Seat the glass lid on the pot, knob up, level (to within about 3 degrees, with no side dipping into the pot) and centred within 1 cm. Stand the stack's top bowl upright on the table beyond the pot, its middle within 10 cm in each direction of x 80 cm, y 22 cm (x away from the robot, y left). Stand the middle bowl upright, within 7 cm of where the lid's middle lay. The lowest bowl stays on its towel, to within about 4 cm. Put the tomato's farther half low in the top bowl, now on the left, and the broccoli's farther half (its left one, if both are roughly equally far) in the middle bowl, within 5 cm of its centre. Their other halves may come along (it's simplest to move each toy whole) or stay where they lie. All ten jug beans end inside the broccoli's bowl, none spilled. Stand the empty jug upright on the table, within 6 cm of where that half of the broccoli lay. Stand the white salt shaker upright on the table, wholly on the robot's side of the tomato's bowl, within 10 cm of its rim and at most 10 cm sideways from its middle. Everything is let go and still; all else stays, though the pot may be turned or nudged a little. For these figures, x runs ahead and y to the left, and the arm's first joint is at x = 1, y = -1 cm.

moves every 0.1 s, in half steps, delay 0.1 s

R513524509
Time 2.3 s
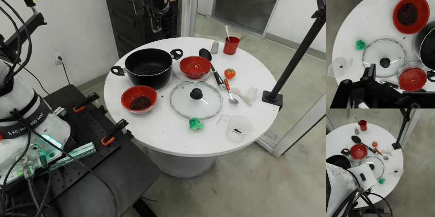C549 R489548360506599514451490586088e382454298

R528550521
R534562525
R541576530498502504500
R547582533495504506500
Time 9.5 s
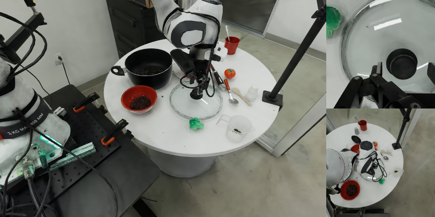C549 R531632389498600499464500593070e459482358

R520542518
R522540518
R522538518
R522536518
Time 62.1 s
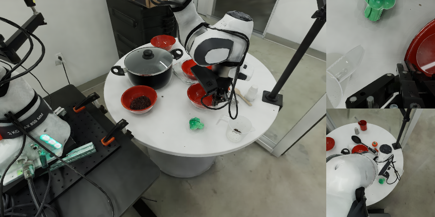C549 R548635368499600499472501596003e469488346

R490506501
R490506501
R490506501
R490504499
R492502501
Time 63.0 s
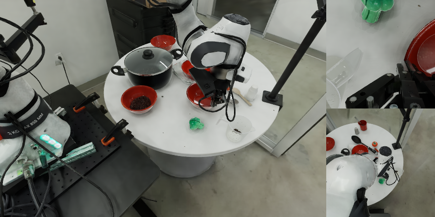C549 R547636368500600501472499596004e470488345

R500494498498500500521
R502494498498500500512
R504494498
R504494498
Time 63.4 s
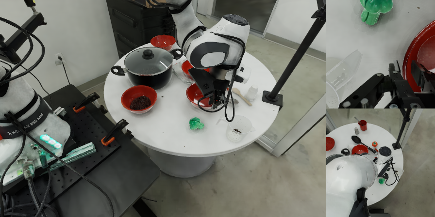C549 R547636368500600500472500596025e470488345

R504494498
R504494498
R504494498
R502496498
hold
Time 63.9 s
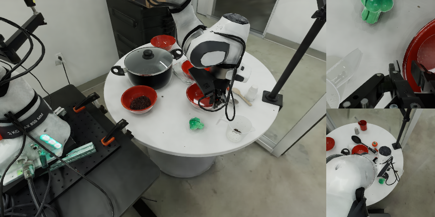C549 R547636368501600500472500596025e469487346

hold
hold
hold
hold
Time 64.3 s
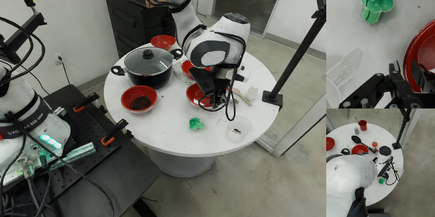C549 R547636368500600500472500596025e469487346

hold
hold
R485474487500504500500
R468448473
R448438459500520500516
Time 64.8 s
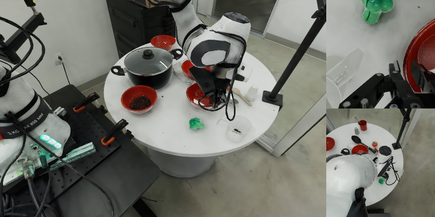C549 R547634367500600500473500596025e468485345

R429436447500536500516
R419454446502544500528
R418472450502544500520
R428486459502540498512
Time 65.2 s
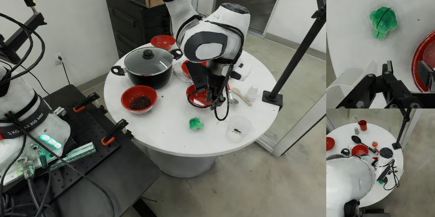C549 R539626360498600499491501600052e463478343

R448494473502528496500
R460502480502522496514
R467504483503520494515
R471506483503520494513
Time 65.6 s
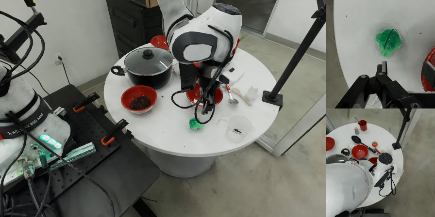C549 R532626355498600499505501600068e460474342

R473506483503518494500
R477506484503516494500
R479504486503514494500
R479504486503514494500
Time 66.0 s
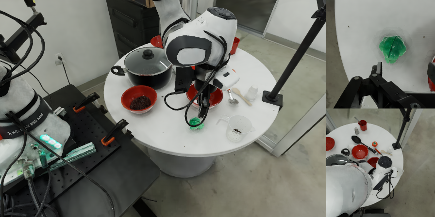C549 R530628354498600499512501599070e459473342

R479504486503514494500
R483502488503510494500
R489500493501506494500
R492498495501504494500
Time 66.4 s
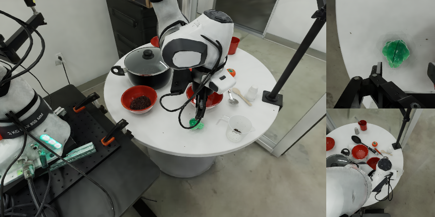C549 R528628352498600499516501599070e459473342

R494496497501504494500
R494496497503504494500
R494498495
R494498495
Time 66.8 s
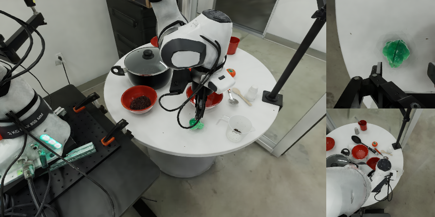C549 R528628352499600499518501598070e459473342

R494498497
hold
hold
hold
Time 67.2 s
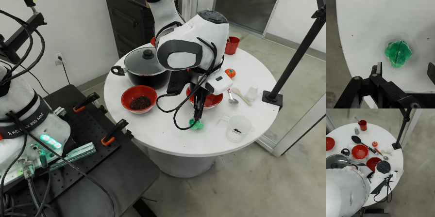C549 R527628351500600500519500598070e458472342

hold
hold
hold
hold
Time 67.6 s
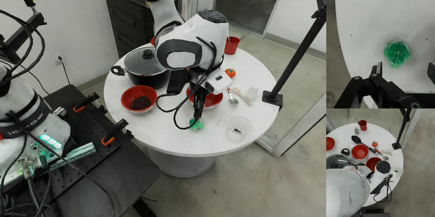C549 R527628352500600500518500598070e458472342

hold
hold
hold
hold
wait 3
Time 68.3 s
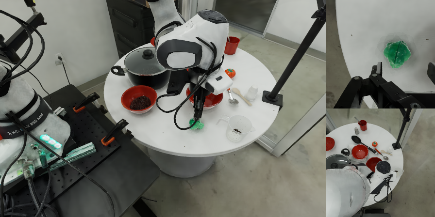C549 R527628352500600500518500598070e458472341

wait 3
R500530498
R500550496
R501562494
R503568494
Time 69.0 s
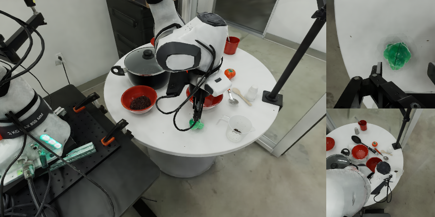C549 R526632351500600501518499598070e461475341

R506564497
R510556501
R512546501
R512538501
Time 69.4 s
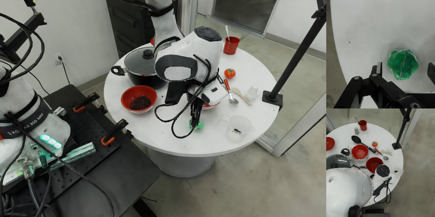C549 R525639351500600500518500598070e465479342

R512534501
R512530501
R512530503
R510530503
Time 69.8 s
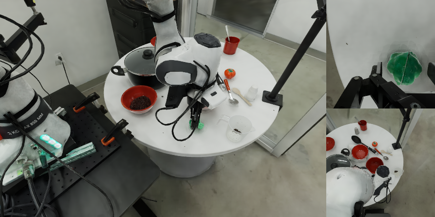C549 R526642351500600500518500598070e467482342

R510526501
R510520501
R510516501
R510512501
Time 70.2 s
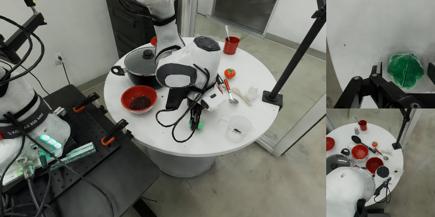C549 R526644351500600500518500598070e468483343

R510510501
R508510501
R506510501
R504508500
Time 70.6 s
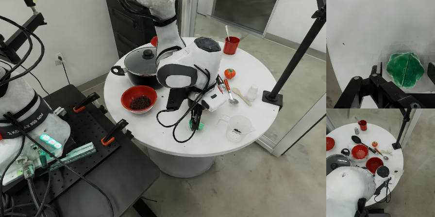C549 R527644351500600500518500598070e468484343

R502504500
hold
hold
hold
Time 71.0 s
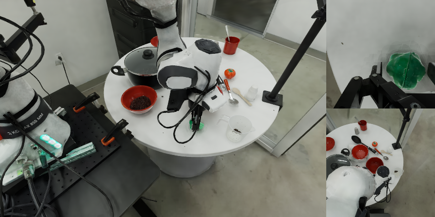C549 R527645351500600500518500598070e469485343

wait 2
R500498500500500500460
R500498500500500500460
R500498500500500500460
R500498500500500500460
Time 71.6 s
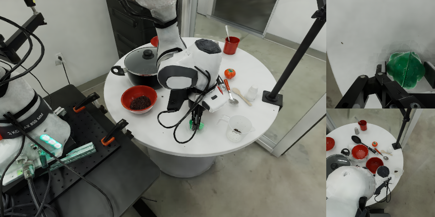C549 R527645351500600500518500598053e469485343

R498498500500500502460
R498498500500500502460
R498498500500500502460
hold
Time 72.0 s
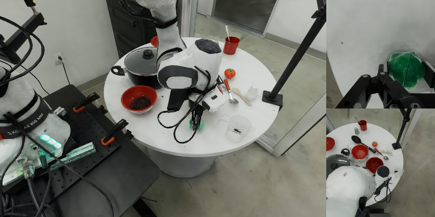C549 R527645351500600500518500598053e468483343

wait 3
R500466504
R501432508
R512398527498506500490
R518374546498510500490
R520396566498514500490
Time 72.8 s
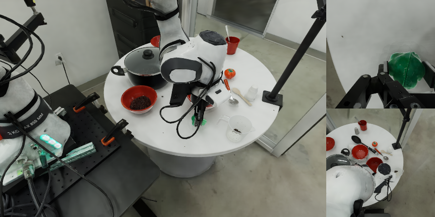C549 R531633355500600501520499598053e463479344

R523426580498514500490
R525460577496514502490
R529500571494514501490
R536528566494514501490
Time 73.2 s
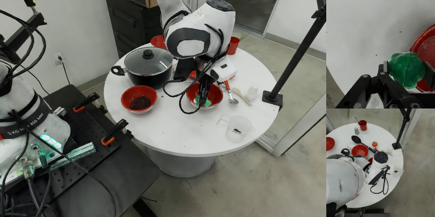C549 R534624367500600503524497597053e458475348

R540546562494514499490
R541566556492514499490
R538572548492512499490
R532572541494512499490
